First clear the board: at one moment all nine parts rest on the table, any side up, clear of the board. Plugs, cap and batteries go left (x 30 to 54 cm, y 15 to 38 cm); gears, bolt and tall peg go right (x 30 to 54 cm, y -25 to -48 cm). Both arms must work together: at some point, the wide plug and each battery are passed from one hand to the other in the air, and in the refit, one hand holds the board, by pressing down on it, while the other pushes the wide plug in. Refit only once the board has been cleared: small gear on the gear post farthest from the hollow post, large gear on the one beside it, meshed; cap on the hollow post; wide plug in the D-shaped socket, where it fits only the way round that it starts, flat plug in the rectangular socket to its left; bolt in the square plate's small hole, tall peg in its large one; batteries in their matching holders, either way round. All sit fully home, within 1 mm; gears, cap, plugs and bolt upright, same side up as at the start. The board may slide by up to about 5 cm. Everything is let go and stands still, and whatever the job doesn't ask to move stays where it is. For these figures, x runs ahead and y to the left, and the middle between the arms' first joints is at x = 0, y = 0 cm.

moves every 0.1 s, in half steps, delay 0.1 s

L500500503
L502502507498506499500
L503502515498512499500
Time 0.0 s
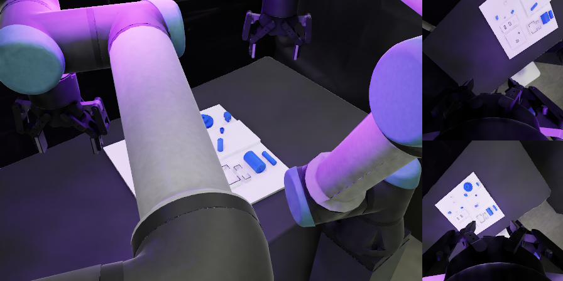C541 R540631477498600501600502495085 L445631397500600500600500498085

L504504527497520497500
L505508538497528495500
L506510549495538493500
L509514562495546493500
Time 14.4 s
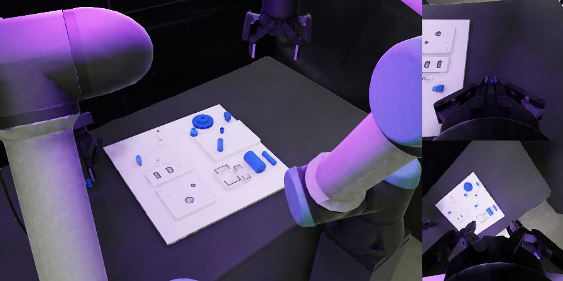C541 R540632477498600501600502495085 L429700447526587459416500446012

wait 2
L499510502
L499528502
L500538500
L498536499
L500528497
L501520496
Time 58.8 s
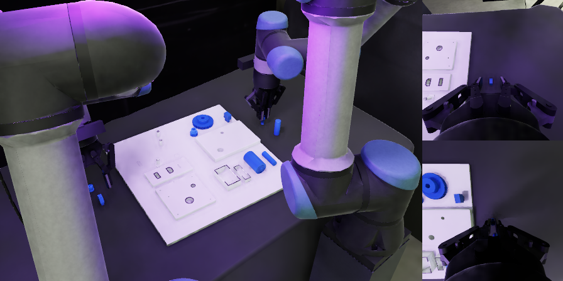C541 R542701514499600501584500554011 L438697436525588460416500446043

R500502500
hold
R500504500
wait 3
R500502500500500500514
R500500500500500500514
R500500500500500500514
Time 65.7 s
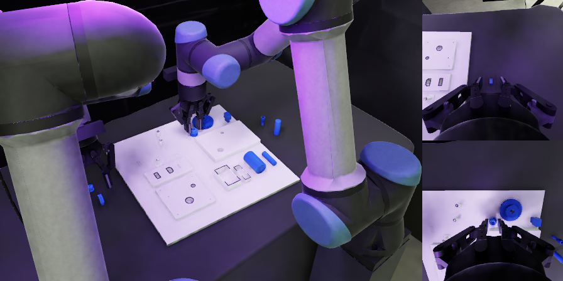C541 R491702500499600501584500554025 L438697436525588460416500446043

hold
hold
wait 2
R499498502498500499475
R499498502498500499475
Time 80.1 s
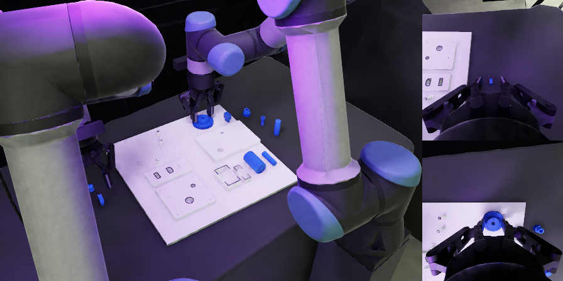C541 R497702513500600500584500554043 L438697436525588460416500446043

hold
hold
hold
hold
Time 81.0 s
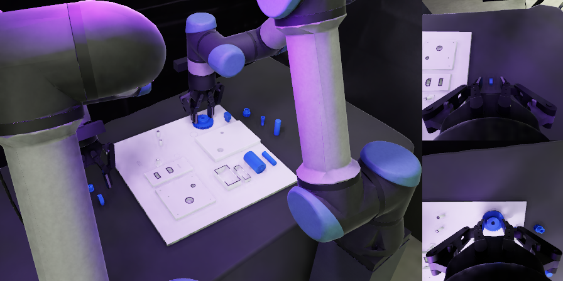C541 R497702513500600500584500554031 L438697436525588460416500446043

R500496500500500500469
R500498500500500500469
R500498500500500500469
hold
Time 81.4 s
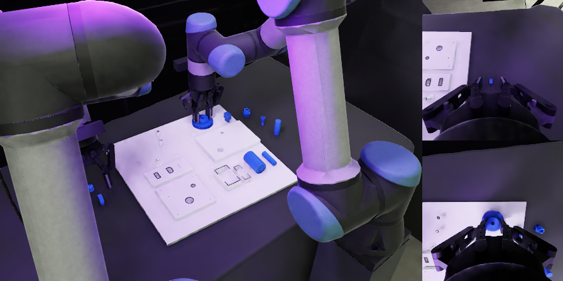C541 R497702513500600500584500554031 L438697436525588460416500446043

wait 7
R500490500
R500480500
R499470502
R499464502
R499460502
R499460502
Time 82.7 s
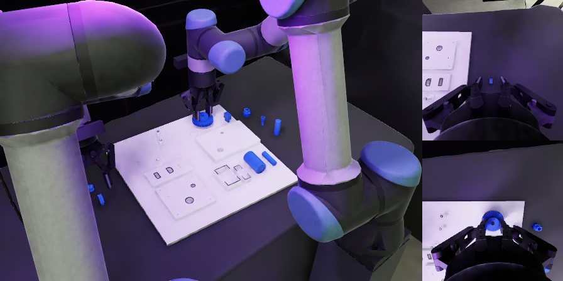C541 R497699513500600500584500554031 L438697436525588460416500446043

R499458502
R499458502
R499458502
R499458502
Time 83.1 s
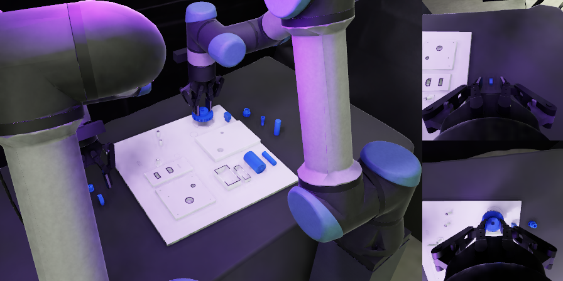C541 R497694513500600500584500554031 L438697436525588460416500446043

R499458502
R499458502
R499468502
R499478502
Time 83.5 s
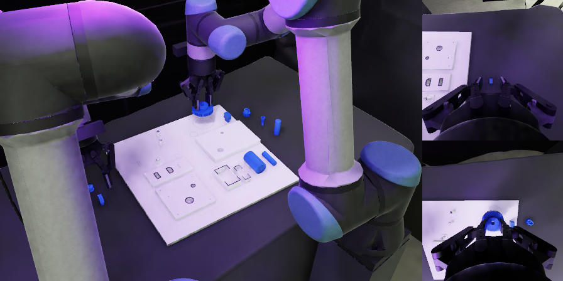C541 R497689513500600500584500554031 L438697436525588460416500446043

R499486502
R499492502
R499496502
hold
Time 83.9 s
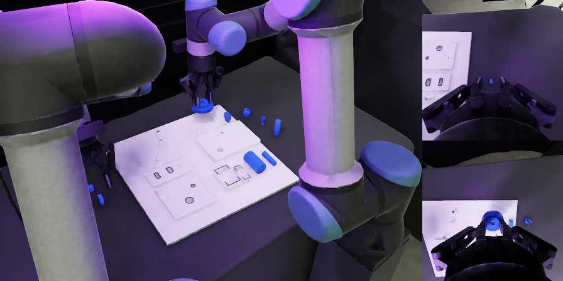C541 R497687513500600500584500554031 L438697436525588460416500446043

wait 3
R520508517
R573520553
R648538594
R725556626
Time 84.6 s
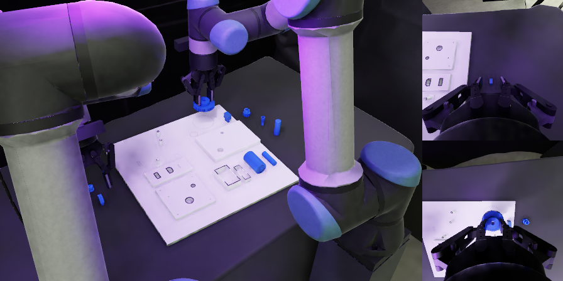C541 R502688517500600500584500554031 L438697436525588460416500446043

R698550606
R732556603
R731554584
R705548565
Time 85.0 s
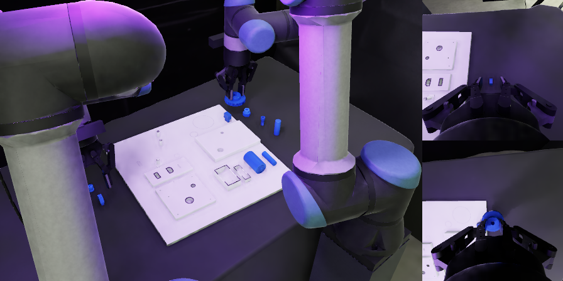C541 R528694531500600501584500554031 L438697436525588460416500446043

R650538541
R596526522
R550518508
R526512500
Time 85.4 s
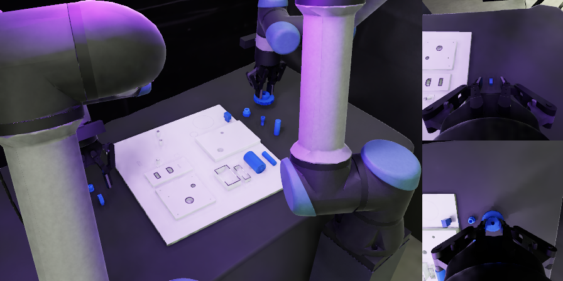C541 R545697537500600501584500554031 L438697436525588460416500446043

R513510497
R505508497
R503506497
R501504496
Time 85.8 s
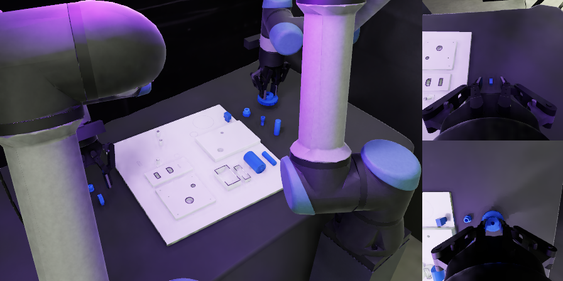C541 R547698537500600500584500554031 L438697436525588460416500446043

hold
hold
hold
hold
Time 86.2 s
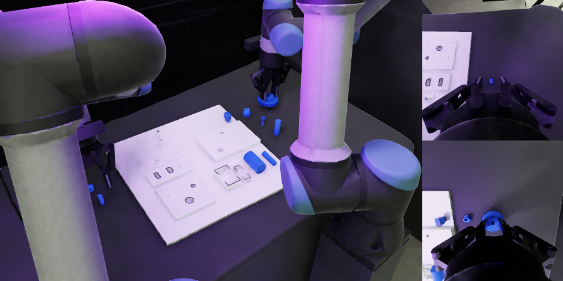C541 R547698536500600500584500554031 L438697436525588460416500446043

hold
R499510502
R499528502
R499538502
R500534500
R498526499
R498516499
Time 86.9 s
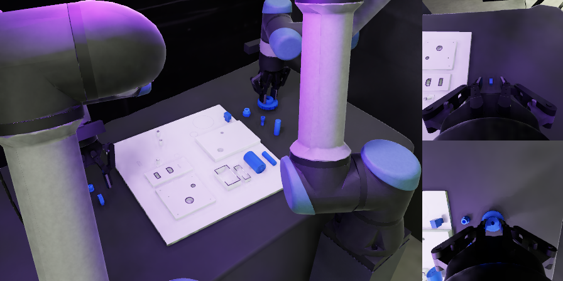C541 R547702537500600500584500554031 L438697436525588460416500446043

R498508499
R498504499
hold
hold
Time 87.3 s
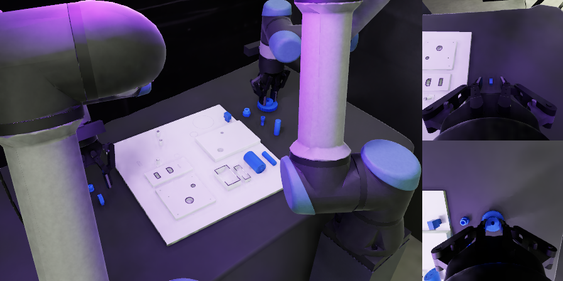C541 R547703536500600500584500554031 L438697436525588460416500446043

hold
R500502500
R500504500
hold
R502504501
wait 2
R500500500500500500514
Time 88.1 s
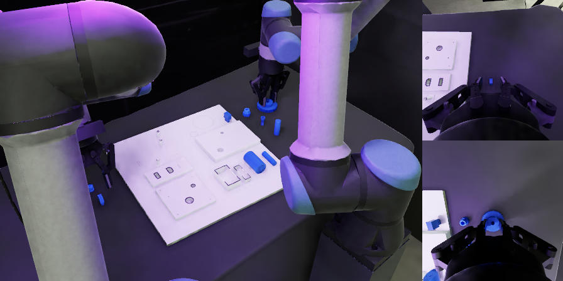C541 R547704536500600500584500554031 L438697436525588460416500446043

R500500500500500500513
R500500500500500500513
R500500500500500500513
R500500500500500500511
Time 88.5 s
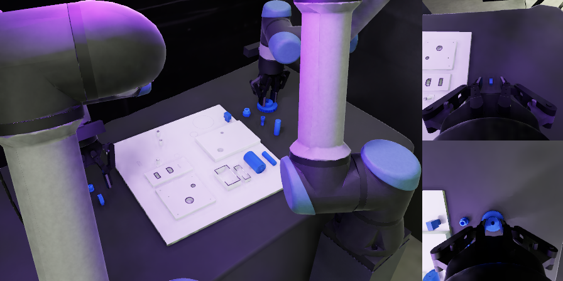C541 R547704536500600500584500554044 L438697436525588460416500446043

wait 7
R500492500
R500482500
R500474500
R500468503
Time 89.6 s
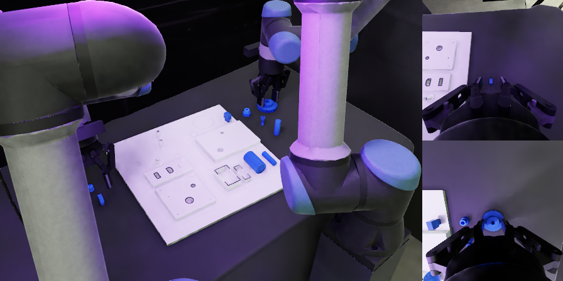C541 R547703536500600499584500554044 L438697436525588460416500446043

R500462503
R500460503
R500460503
R499458504
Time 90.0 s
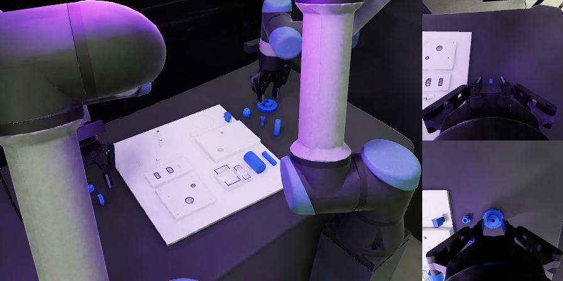C541 R547700536500600499584501554044 L438697436525588460416500446043

R501458506
R501458506
R501466506
R499474504
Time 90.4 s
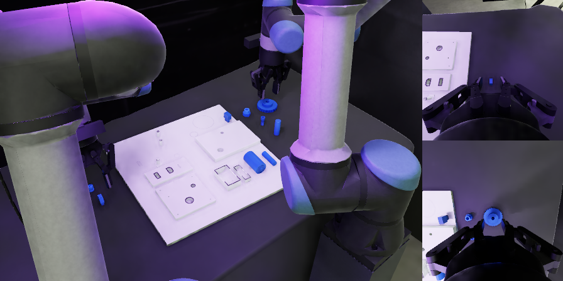C541 R547696536500600499584501554044 L438697436525588460416500446043

R500482503
R500488503
R500490503
R499492504
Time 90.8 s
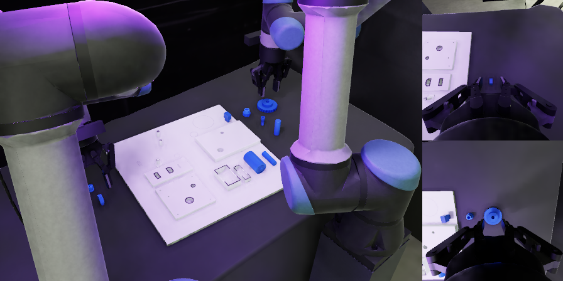C541 R547694536500600499584501554044 L438697436525588460416500446043

R499494504
R500494503
hold
hold
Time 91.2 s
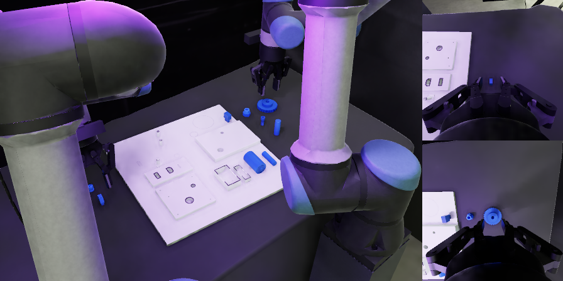C541 R547693536500600500584500554044 L438697436525588460416500446043

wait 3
R484506472494500498500
R448514400477502494500
R410520298457502486500
R418518310460502485500
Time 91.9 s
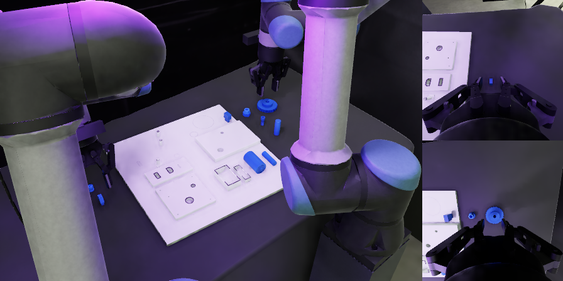C541 R543694530501600495584502554044 L438697436525588460416500446043

R409516233448502475500
R437510290461500478500
R443504238454500467500
R465500300465498474500
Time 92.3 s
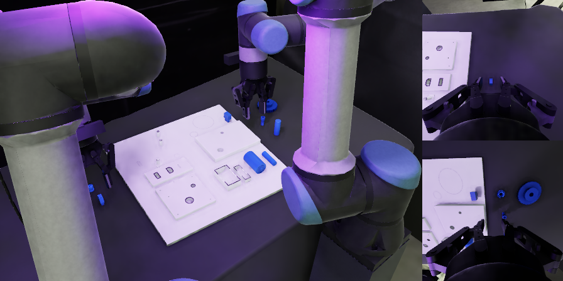C541 R533695503509597476585505553044 L438697436525588460416500446043

R477494276463498467500
R490492305469498469500
R496494354476498475500
R500496402486498483500
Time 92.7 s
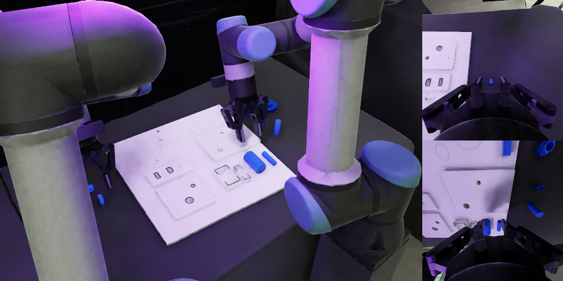C541 R530695478521590463585502553044 L438697436525588460416500446043

R502498444492498491500
R503500471497500495500
R503500484
R502502491
